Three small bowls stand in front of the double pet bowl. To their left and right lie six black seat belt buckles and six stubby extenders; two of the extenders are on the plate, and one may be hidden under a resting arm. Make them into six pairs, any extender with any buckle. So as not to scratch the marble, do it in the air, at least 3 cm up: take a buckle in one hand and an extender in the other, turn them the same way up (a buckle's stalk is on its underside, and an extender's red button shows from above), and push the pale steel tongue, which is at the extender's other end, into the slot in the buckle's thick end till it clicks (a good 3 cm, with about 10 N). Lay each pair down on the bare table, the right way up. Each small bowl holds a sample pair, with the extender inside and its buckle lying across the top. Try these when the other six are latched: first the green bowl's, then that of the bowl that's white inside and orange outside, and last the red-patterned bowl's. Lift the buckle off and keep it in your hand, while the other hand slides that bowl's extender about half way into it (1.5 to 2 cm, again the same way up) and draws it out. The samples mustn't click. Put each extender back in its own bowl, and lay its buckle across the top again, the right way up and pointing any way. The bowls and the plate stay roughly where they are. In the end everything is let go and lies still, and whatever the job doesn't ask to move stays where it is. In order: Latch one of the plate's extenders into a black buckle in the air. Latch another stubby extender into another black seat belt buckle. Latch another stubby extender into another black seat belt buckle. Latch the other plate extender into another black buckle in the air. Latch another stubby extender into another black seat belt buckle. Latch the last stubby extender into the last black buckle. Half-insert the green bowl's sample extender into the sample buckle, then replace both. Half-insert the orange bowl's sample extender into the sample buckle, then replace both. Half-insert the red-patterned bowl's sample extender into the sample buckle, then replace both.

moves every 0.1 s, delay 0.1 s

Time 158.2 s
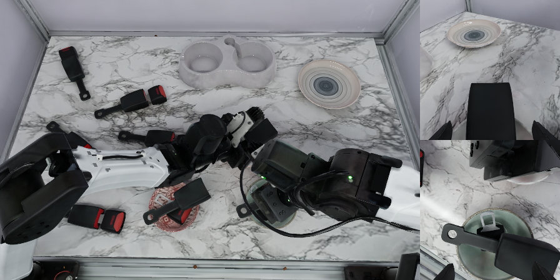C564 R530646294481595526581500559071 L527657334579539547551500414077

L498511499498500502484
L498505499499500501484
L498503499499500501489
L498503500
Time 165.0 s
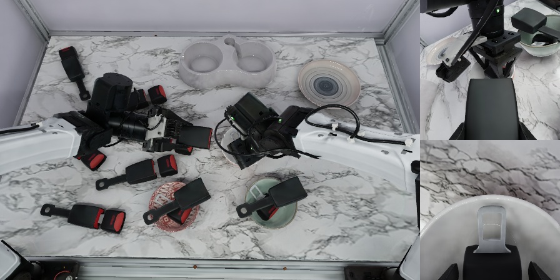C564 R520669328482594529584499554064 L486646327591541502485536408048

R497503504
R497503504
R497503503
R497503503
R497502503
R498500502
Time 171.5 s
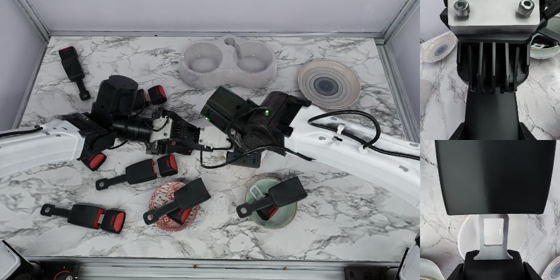C564 R514649322494594534515468593052 L489647325590543501486532406048

R493503491494498504490 L508502492495500501490
R495502493496499503490 L506501493496500501490
R497501495497499502490 L504501495
R498501497 L502501497
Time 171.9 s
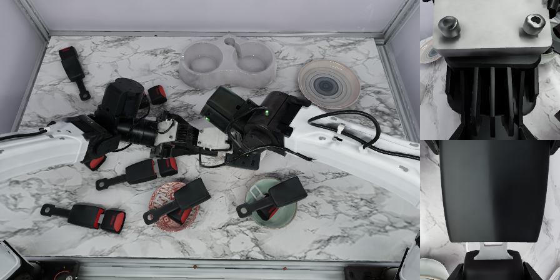C564 R513650320491595530514471595052 L491647323590544500486529405048

R498501498 L501501498
R499501498
R499501498
R499500498
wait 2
R505498501500501502490
R511495503501502503490
R518501505499510507490
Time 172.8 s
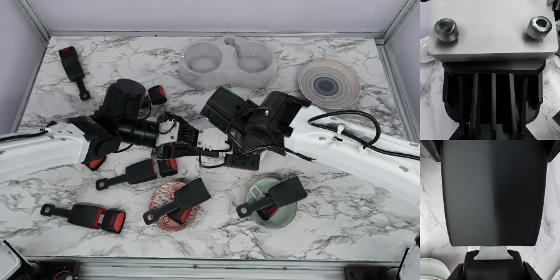C564 R514650319491595529514472595052 L492647323590544499486528405048

R522508507499518511490
R516518515495538518490 L490505506503502500490
R509527522491555522490 L480508511505503499490
R498533529489562526490 L479503514507503498490
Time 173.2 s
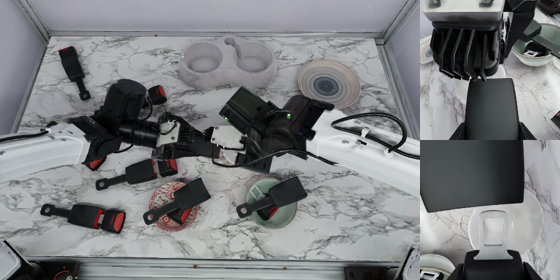C564 R520651320486595529539479590052 L491648323590544499485529405048

R494538532488562526490 L479497517508502497490
R494548528491548521490 L488494508507503497490
R496555523493536515490 L495494500505504497490
R501554512495521506490 L499495496503505497490
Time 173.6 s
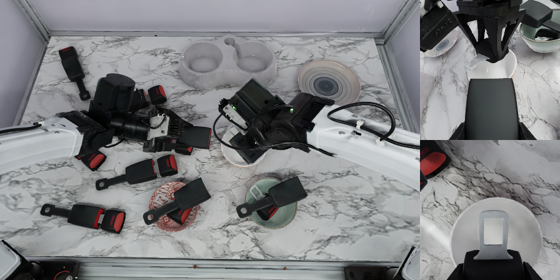C564 R519657327479593531577496564052 L486648328590544504487533406048

R503548505496512501490 L499495496502505497490
R502533503498505498490 L499495496502504497490
R502522502499501497490 L499495496502504497490
R503517503499501497490 L499495497501503497490
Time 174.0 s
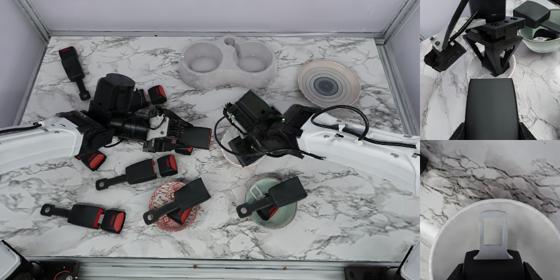C564 R518665328479593530583501555052 L486648328590544502486534407048

R504517503499501497490 L499496498501502498490
R504517503499501497490 L499497499
R504517503499501497490
R504517503499501497490
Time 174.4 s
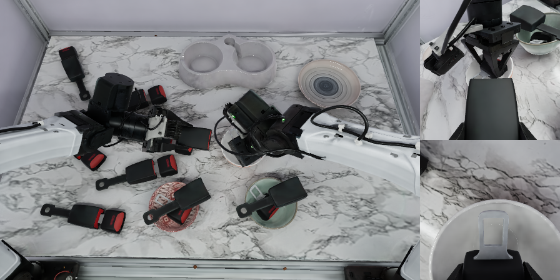C564 R518665328479593530583501555052 L486647327591542500484535408048

R504517503499501497490
R504516503499501497514
R504514502499501497512
R504508501499501498511
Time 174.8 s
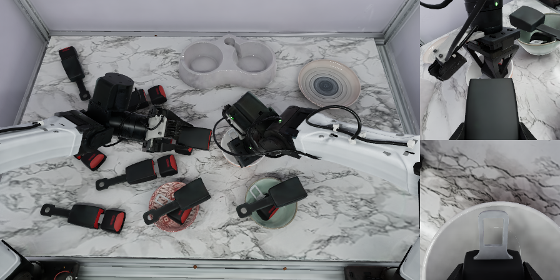C564 R518668329480593529583501555063 L486647327591542500484535408048

R504504500
R504503499
R504502499
R505486498
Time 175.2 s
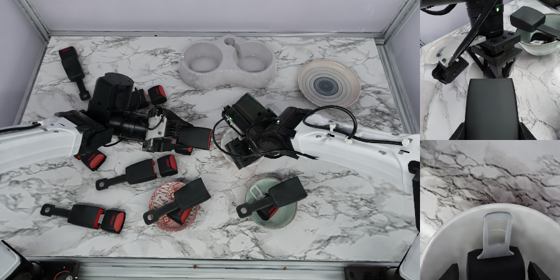C564 R518669329480593530583500555063 L486647327591542500484535408048

R506469497
R513458495497500497500 L511499509496492503490
R516446494496500496500 L522498517492485505490
R522444496498496498500 L540493531487471505490
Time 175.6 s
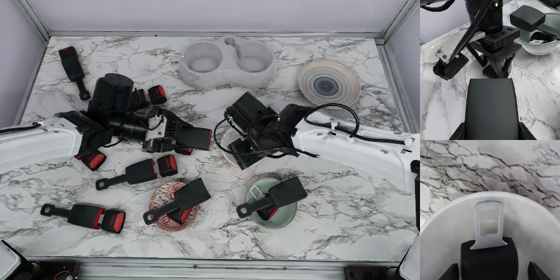C564 R521666328485595526584498554063 L486648328590543503487532406048

R529449496500492499500 L556487543484460503490
R546461492499487499500 L571487545481452495490
R557469489498483498500 L576492544479447489490
R565478484498483498508 L573498533481450481490
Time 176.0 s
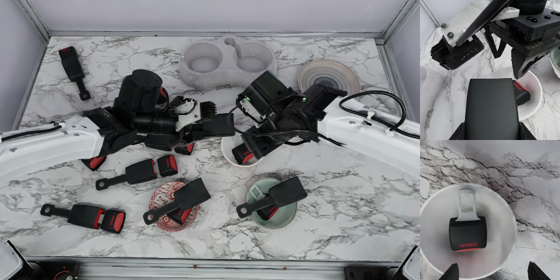C564 R533655329485595526581496559063 L506643334586546524517519403048

R564481483499484499508 L569496525484454476490
R545480487501488501507 L550509511489468483490
R528478492503492503500 L534521502493480491490
R509482495502494503500 L517514505497488495490
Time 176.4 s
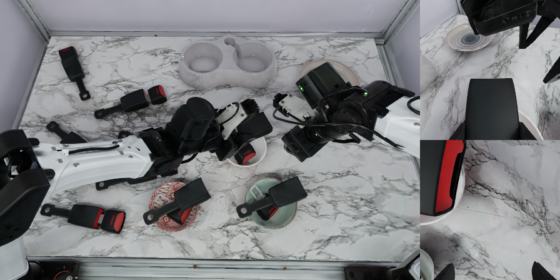C564 R552650328486595526576494564072 L524650331581544540543502410048

R500489493500495503500 L509506510500491496490
R497493492499496503500 L506497513502492496490
R498493492499497503500 L506493513503493496490
R498493492499498503500 L506494512503494496490
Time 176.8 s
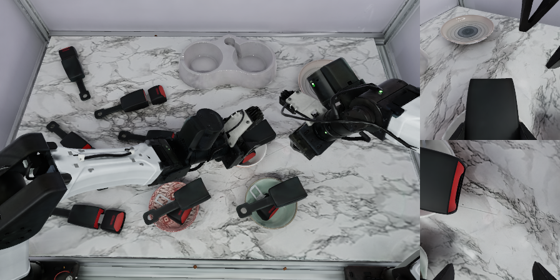C564 R552649328485595527575493566072 L525653331579545541546500411048

R497493493499498503500 L506494511503494497490
R497492494 L506494510503495497490
R498494495 L505495508502496498490
R500497497 L503495505502498498490
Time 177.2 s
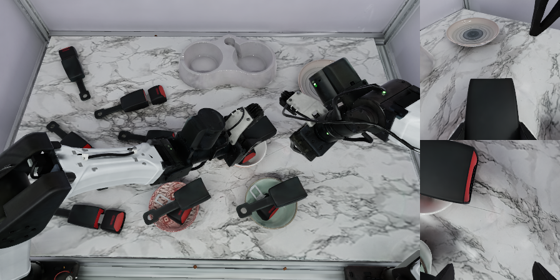C564 R552648326483595526574495567072 L525653333578543545550500413048

L502497502
hold
L501501498
L500502498
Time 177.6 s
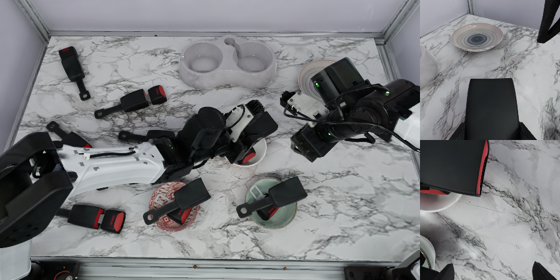C564 R552647326482595526574496568072 L526651335578541547551501414048

L500502498
L500502498
L500502498
L500502498
L500502499
hold
L500502499
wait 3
L497514497499500502490
L495527496497500504490
L495527496498500502490
L496525497499500501490
L495522497
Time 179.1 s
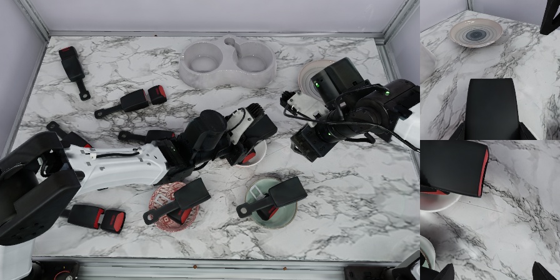C564 R552647326482595526574496568072 L526657334578542547551500414048

L496518498
L498508499
L500501500
hold
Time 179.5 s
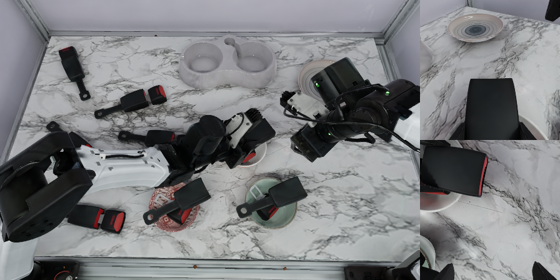C564 R552647326482595526574496568072 L526659335578541547551500414048

hold
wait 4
L500500500500500500530
L499500500500500500530
L500500500500500500528
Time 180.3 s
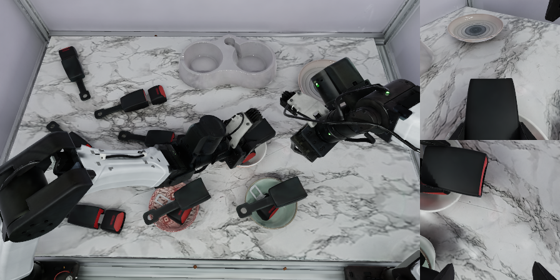C564 R552647326482595526574496568072 L526659335578541547551500414075

L499502499
L498503499
L498503499
L498503499
L498484499500500500500
L498466500
R493495502499501499500 L495465496498500503500
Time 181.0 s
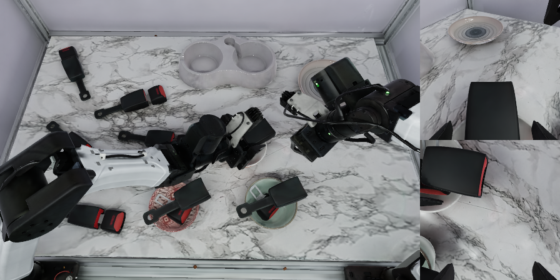C564 R552647326482595526574496568072 L526658335578541547551500414076

R487490503499502498500 L493465492496500506500
R475481503497502497500 L483469483497500505500
R466471501497501496500 L473478474497500504500
R450470500499500498500 L455491458497500504500
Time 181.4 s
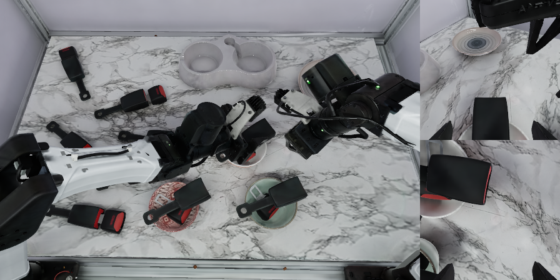C564 R547645327483595524573496568072 L525645333579541547551501414076

R440475498501500498500 L441502446497500505500
R430492498504500502500 L432506439498500503500
R424505500506499505500 L431501438500500499500
R438525494505500503500 L431500442502500495500
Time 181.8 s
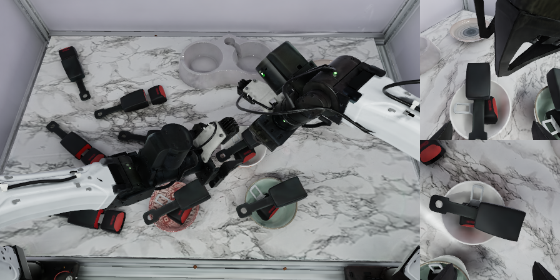C564 R524641327481595525569495573072 L505642313578545543548501412076

R449536493504500502500 L432500446503500492500
R464533492503501501500 L437507453504500489500
R476531491501501500500 L442513457505500488500
R488520492500500500500 L461519471503500492500
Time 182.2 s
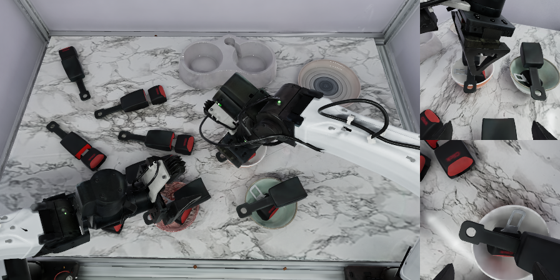C564 R512651324480595525566494575072 L486642298582537543546501411076

R495509494500499500500 L477522482501500496500
R498502496 L492514495
R498498497 L496512499
R498497498 L496512500
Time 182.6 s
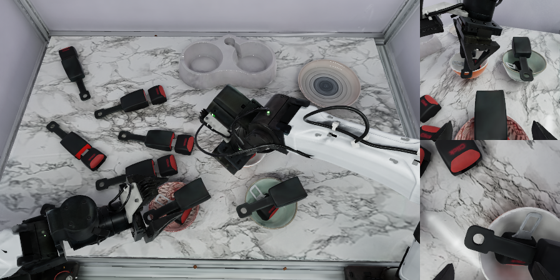C564 R510656322480595525566494575072 L479644292585529543545501411076

R498498497 L495514500498499502500
R498498497 L494516500497499503500
R498498497 L494517499497499504500
R499498497 L495516499497499504500
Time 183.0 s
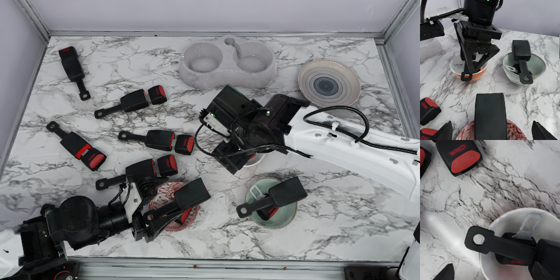C564 R510656322480595525565494575072 L479645292585529543545500411076

R499498498 L496510500498499502500
R500498499 L498505501
R500497501 L499502501
R500497501
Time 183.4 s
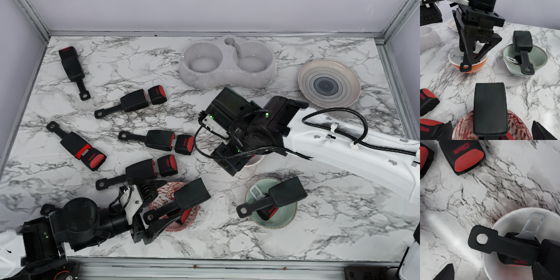C564 R510656321480595524565494576072 L478648291585532543545500411076

R500497501 L500498501
R500497501 L500498501
R500497501
R500497501
R500497501
R500497501
R500497501
R500497501
R500497500
R500497500
R500497500
R500498500
R500498500
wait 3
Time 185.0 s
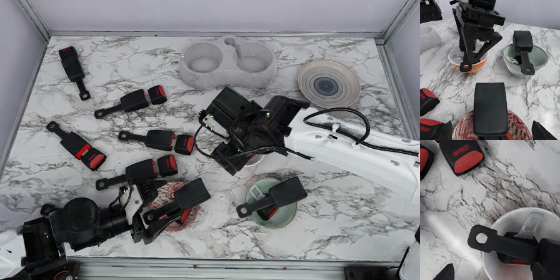C564 R510655322480595525565494576072 L478648291585532543545500411076

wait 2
L508497505501500498500
L516495510502501495500
L524497514504501492500
L530496517505501489500
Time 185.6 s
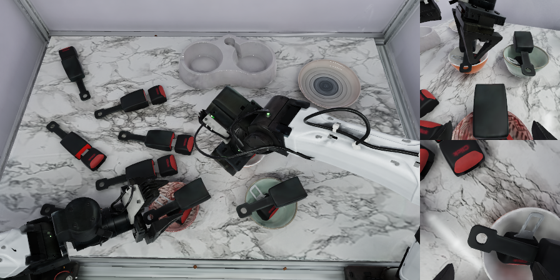C564 R510655322480595525565494576072 L479649292584532543546500411076

L528500514505501491500
L524505511503501494500
L512510505501500498500
L504517501499500503500
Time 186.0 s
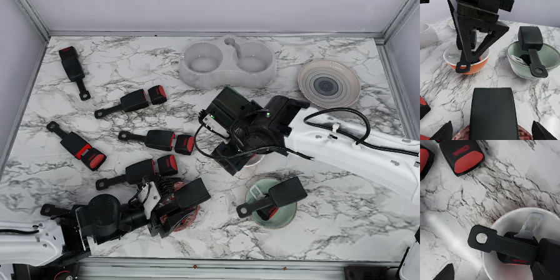C564 R510655322480595525565494576072 L485656296585531544546500411076

L501512499499500503485
L500507499499501502485
L500505500499500501489
L500505500
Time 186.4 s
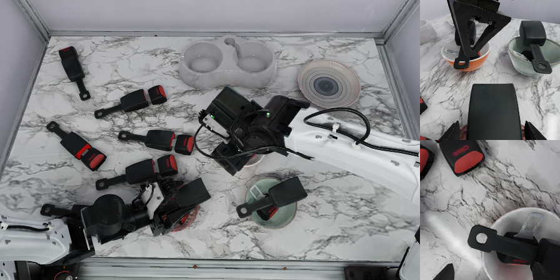C564 R510655322480595525565494576072 L485658296584532544546500411062

L501505499
L501505499
L500505499
L500503500
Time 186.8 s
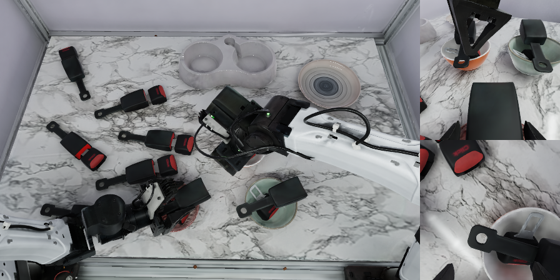C564 R510655322480595525565494576072 L485659296584533543546500411061

hold
hold
hold
hold
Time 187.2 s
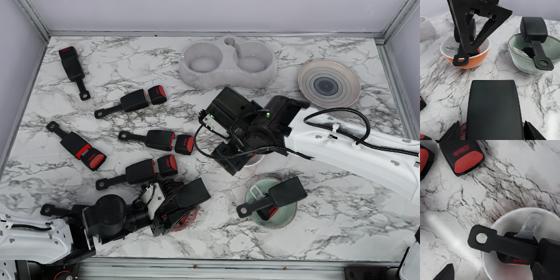C564 R510655322480595525565494576072 L485659296584533543546500411061

L501499500500500500460
L501499500500500500460
L500499500500500500460
L500499501500500500460
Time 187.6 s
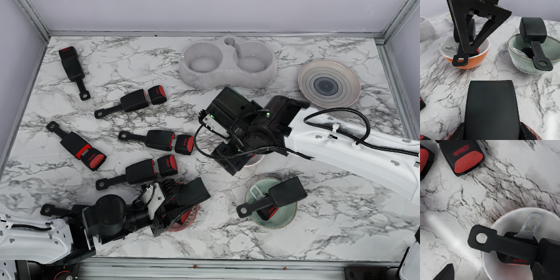C564 R510655322480595525565494576072 L485659296584533543546499411048

L500500500500500500460
L502488500501501499490
L503477500
L502473499502503502490
L503470497503505504490
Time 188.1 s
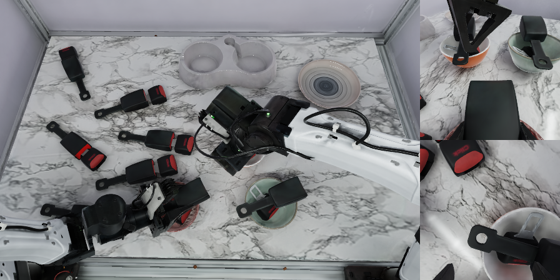C564 R510655322480595525565494576072 L484658295583535543546499411048

L506471498508513508490
L506477498512520514490
L496485503517535521490
L487489505520547526490
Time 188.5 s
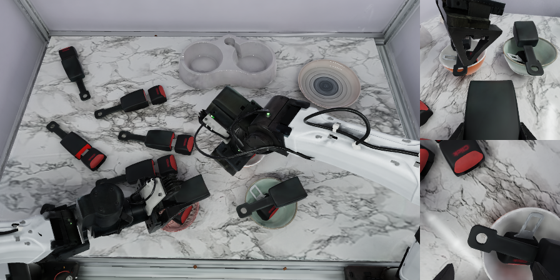C564 R510655322480595525565494576072 L485652296584540537538507408048

R493497492499499498500 L474487508520554519490
R486494485498498497500 L466484505518558511490
R474488471497497495500 L460478503516552498490
R464486462497496492500 L458473504514545488490
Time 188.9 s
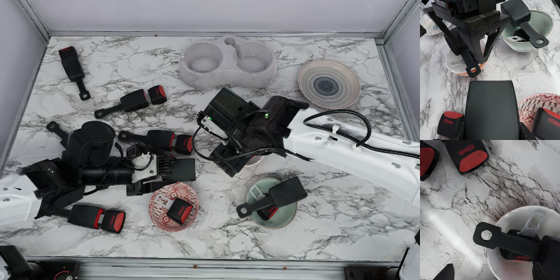C564 R506651318479595525564494577072 L475647310584553512496528404048

R454493451497495492500 L464476506510530486490
R450501444498494491500 L473479511508517487490
R448510444500495496500 L488482502505511490490
R445513449502495500500 L498485494503510492490
